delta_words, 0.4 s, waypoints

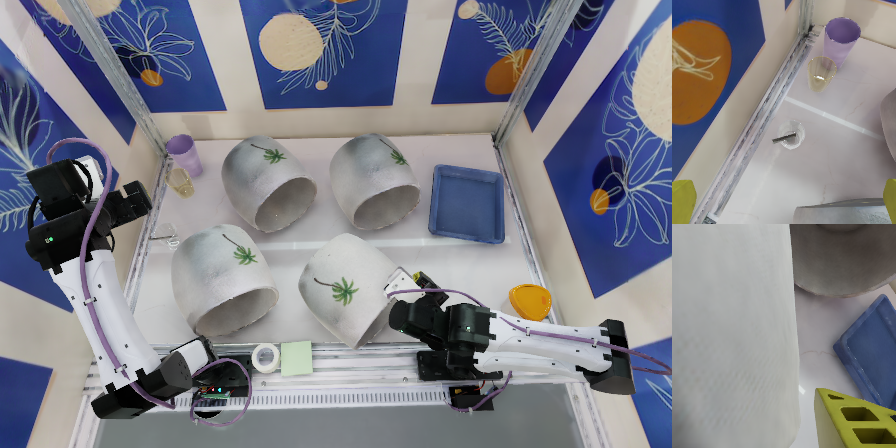R 160 834 323, -13 56 82, 66 -57 49, 26. L -459 605 402, -34 67 66, 89 0 46, 93. Camera 988, -2 86 50, 100 2 0

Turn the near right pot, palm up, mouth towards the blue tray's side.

R left 9 up 6 away 3 ccw 2 tipleft 3 close 26 L tipaway 0
